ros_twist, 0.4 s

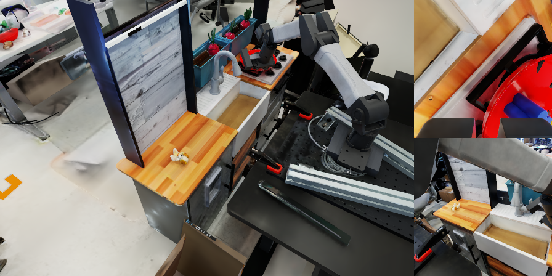R 455 -413 161, 31 -31 -90, 67 -60 44, 1. Camera 90 680 880, 37 -57 -74, -84 -54 0

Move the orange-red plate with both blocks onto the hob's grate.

twist: {linear: {x: -0.001, y: 0.001, z: 0.000}, angular: {x: 0.02, y: -0.01, z: 0.00}}
gripper: {position: 0.000}
